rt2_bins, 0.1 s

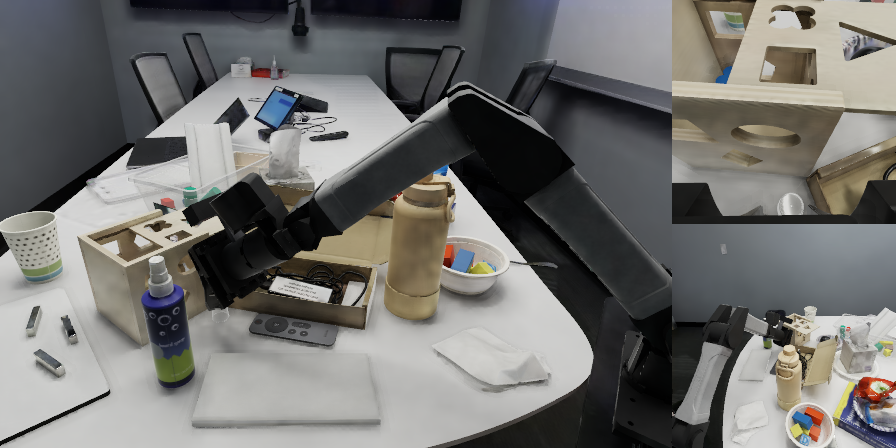R 574 201 45, 80 5 -59, 6 -100 0, 38. Camera 111 554 458, 51 -74 -44, -82 -58 3

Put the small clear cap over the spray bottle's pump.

0 130 128 124 128 128 128 120
